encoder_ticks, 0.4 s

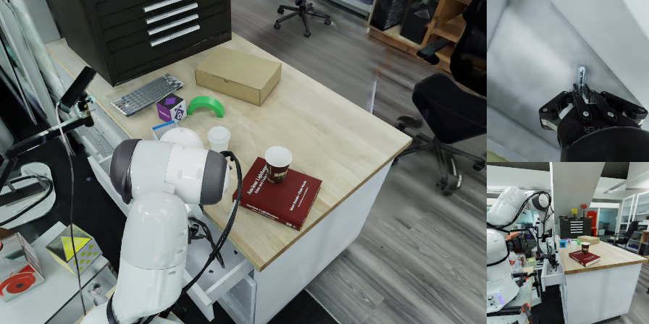R joints 22 35 13 -134 -52 164 52, 347 305 -145, 5 -8 -100, -53 84 -9, 21. Camera -40 -262 1017, 52 41 -75, 62 -78 0
2304,2445,2200,518,1461,3911,2636,21

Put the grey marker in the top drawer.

2305,2441,2198,511,1459,3916,2639,0
